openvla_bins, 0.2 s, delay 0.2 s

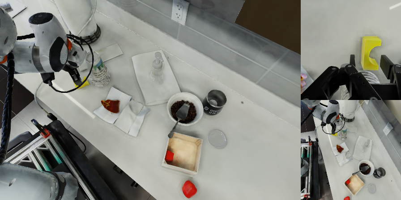R -326 -93 886, 0 44 90, -47 -79 39, 42. Camera 820, 0 -44 -90

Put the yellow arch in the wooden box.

128 130 133 128 128 128 127
